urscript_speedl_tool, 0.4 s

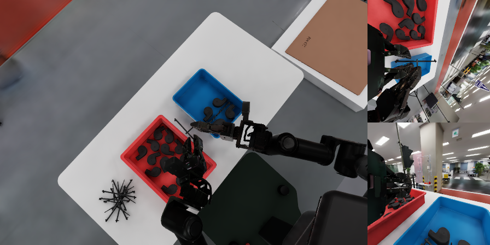R 23 908 202, -93 26 24, 25 96 -7, 3. L 19 923 152, -2 54 84, 76 -54 36, 23. Camera 1098, -2 97 23, 100 2 0

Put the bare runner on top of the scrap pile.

speedl(in_tool([0.001, 0.000, 0.000, 0.00, 0.00, 0.00]), a=5) # right
rq_move(255) # right
speedl(in_tool([0.000, 0.001, 0.000, 0.00, 0.00, 0.00]), a=5) # left
rq_move(255) # left
